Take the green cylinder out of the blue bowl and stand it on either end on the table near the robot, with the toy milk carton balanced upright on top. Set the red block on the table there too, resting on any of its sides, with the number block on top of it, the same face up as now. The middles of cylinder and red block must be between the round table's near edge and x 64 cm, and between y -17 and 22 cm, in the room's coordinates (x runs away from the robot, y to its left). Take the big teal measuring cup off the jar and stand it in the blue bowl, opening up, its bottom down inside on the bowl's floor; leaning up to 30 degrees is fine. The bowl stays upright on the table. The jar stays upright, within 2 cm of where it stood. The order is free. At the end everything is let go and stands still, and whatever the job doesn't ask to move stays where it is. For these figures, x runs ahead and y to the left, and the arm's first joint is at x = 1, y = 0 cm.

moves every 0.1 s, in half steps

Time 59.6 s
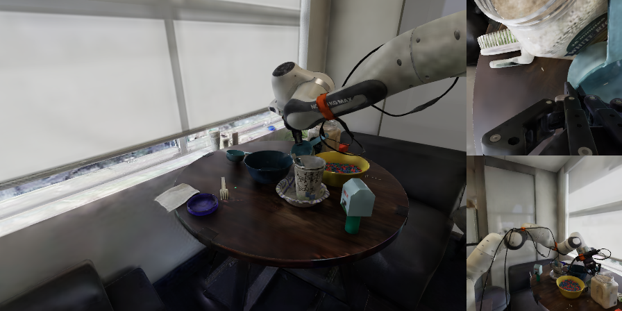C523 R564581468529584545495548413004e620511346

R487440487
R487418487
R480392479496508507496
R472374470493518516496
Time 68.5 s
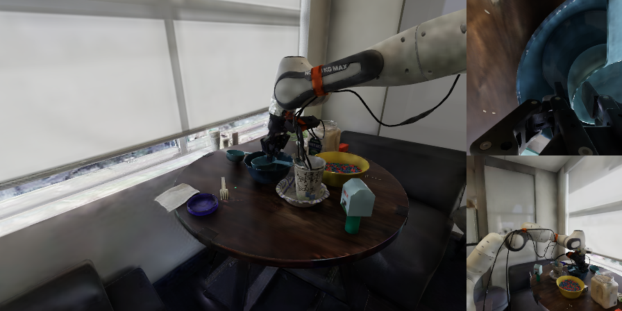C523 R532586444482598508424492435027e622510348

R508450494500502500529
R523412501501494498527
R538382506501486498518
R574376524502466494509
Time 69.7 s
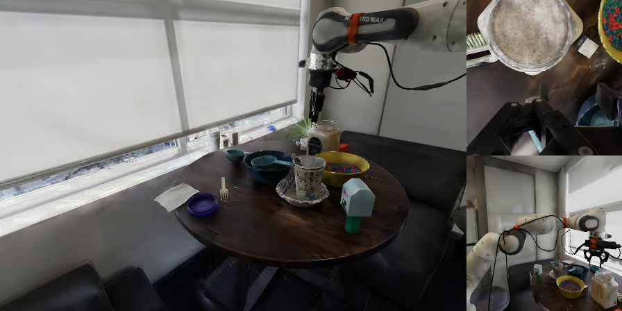C523 R576555462490600500489499401055e636510359

R621492573504424493500
R623506576504424493500
R621516579507424492500
R618542578506426494500
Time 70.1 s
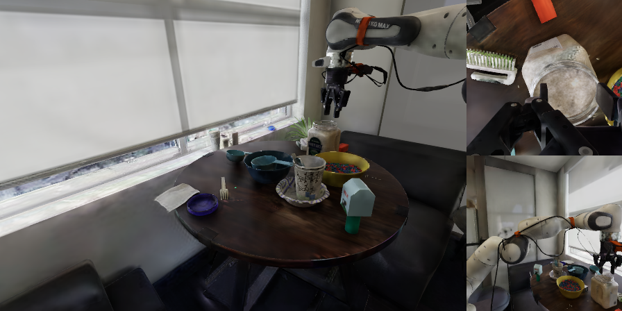C523 R597556472496600498528499404055e641516366

R612564574506428494500
R592590559504440495500
R570608550505452497500
R538604531504468499500
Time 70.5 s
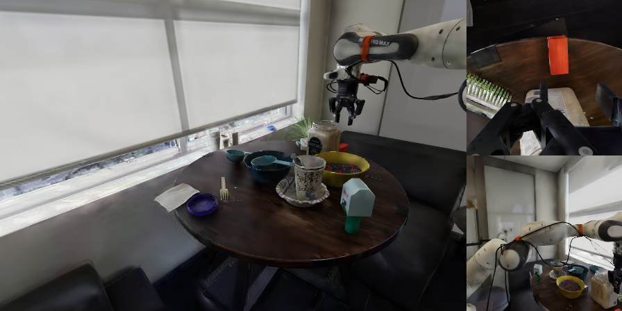C523 R612567481500600498553498415055e646520370

R518594514504478499500
R501566503504486501500
R496544494504492501500
R496526492506496502500
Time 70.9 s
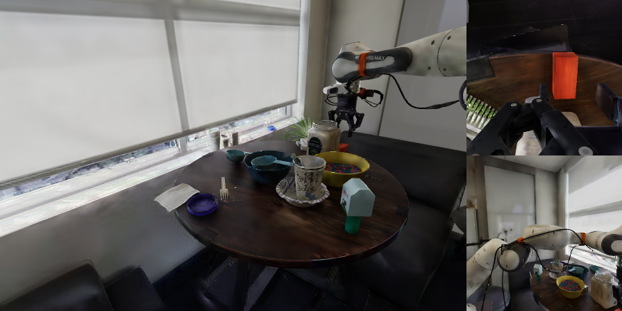C523 R614581484501600498560497420055e647520371

R498518493506498502500
R499508491
R497500491
R497494491
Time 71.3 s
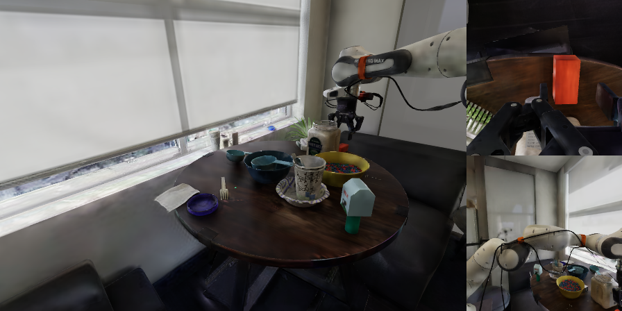C523 R615584484501600498561497420055e647519370

R496492492
R496494492
R496494494
R497500491
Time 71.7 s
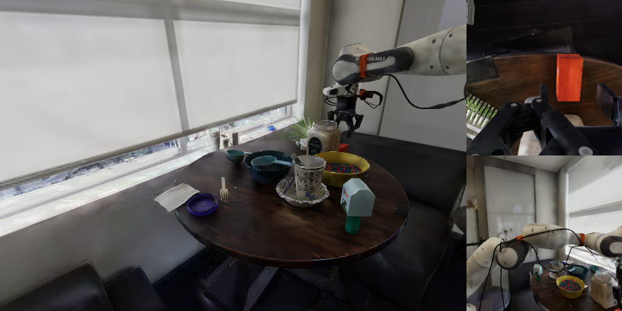C523 R614581484501600501561500421055e647517369

R502508486
R505520485
R506526489
R504524495
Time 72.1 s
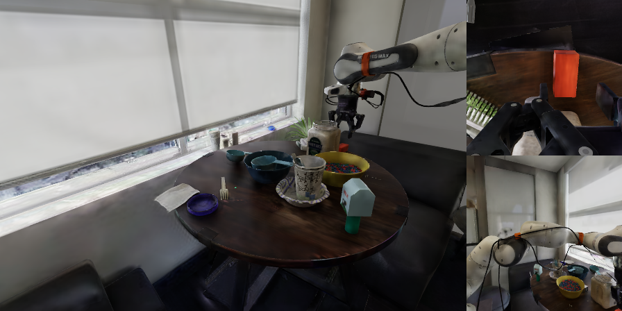C523 R614582482500600500561500421055e648514367

R503514499
R499504502
R499498504
R498496506
R498496506
R498496506
R498496506
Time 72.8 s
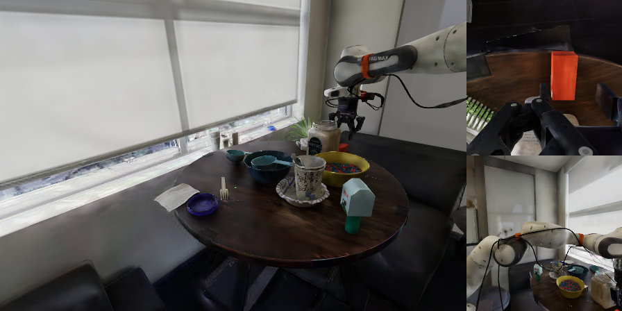C523 R614583482500600500561500421055e648514367

R499496504
hold
hold
hold
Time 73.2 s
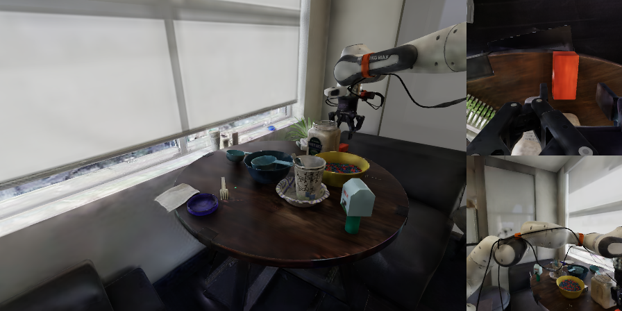C523 R614582483500600500561500421055e648514367

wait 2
R500524500
R500544500
R500560500
R500568500
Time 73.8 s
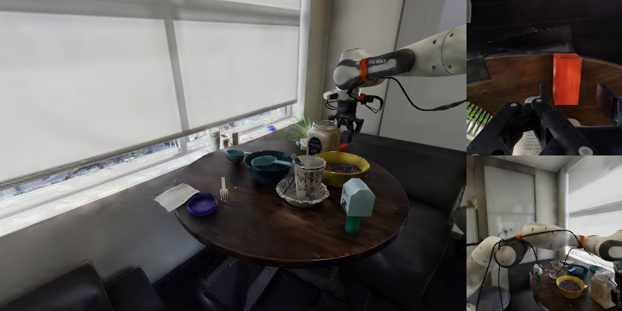C523 R614587483501600499561499421055e648516368

R500562500
R501550498
R501534496
R501524496
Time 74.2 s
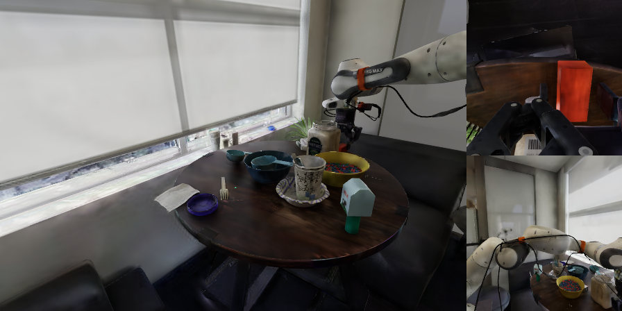C523 R614595483501600499561499421055e647517369

R502514494
R501508496
R502506494
R501504496
R502504494
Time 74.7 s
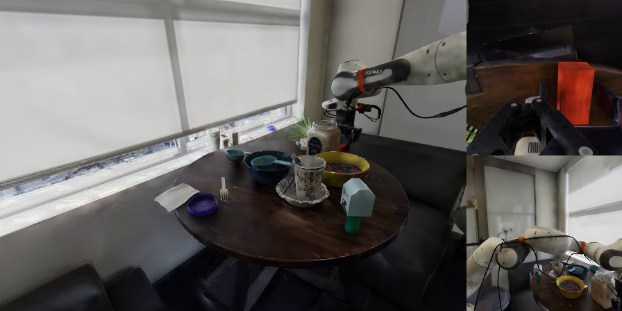C523 R614596483501600499561499421055e647517369

R502504494
R502502494
R502498492
R502494492
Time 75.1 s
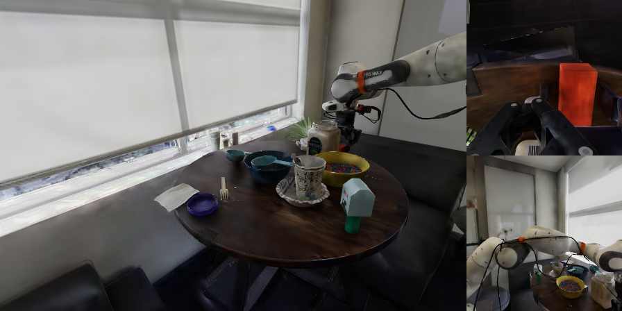C523 R614597483501600500561500421055e647517369

R502492492
R502494494
hold
hold
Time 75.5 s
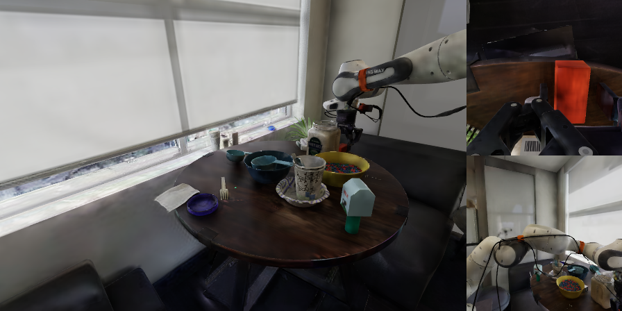C523 R614596482500600500561500421055e648515368

R499504502
R499504504
R499502504500500500460
R499502504500500500460
